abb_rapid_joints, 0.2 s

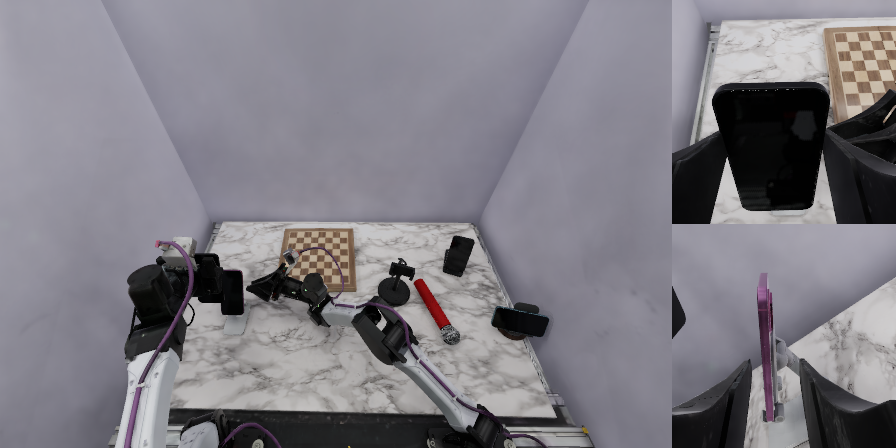R joints 49 158 113 63 -26 44, 385 280 133, 24 93 27, 81 -4 -58, 37. L joints 19 55 49 -8 19 5, 337 363 285, 97 -2 -24, -2 -100 0, 71. Camera -87 21 884, 70 0 -71, 0 -100 -1
T_ROB_R: MoveAbsJ [49.1,158.5,112.7,63.0,-25.8,44.1], vmax, fine, tool0;
T_ROB_R: g_MoveTo 37.0;
T_ROB_L: MoveAbsJ [18.6,55.0,48.7,-7.9,19.1,4.5], vmax, fine, tool0;
T_ROB_L: g_MoveTo 71.2;

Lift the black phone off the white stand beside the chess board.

T_ROB_R: MoveAbsJ [50.0,157.5,113.9,59.5,-24.6,43.4], vmax, fine, tool0;
T_ROB_R: g_MoveTo 37.2;
T_ROB_L: g_MoveTo 55.3;
